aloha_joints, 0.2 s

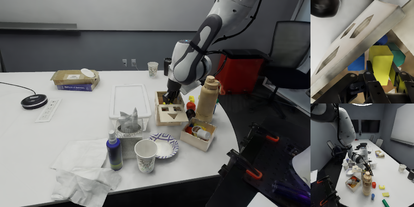R joints -15 46 6 -115 -10 169 -5, 609 -74 99, 15 2 -99, -5 100 1, 30. Camera 160 535 605, 56 -62 -56, -72 -69 4
[-0.262, 0.806, 0.110, -2.007, -0.176, 2.956, -0.084, 0.34]

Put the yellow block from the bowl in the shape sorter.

[-0.248, 0.821, 0.099, -1.997, -0.177, 2.970, -0.070, 0.00]
